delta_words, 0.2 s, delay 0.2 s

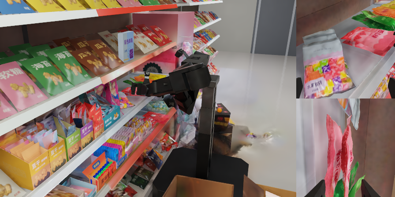R 15 597 1796, -98 12 15, -12 -99 0, 40. L -49 505 1553, -40 22 89, 91 18 37, 99. Camera 644, 0 34 94, 100 0 0

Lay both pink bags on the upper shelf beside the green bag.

R right 19 up 4 near 6 tipnear 1 ccw 1 tipleft 1 open 6 L right 0 tipaway 0 open 1
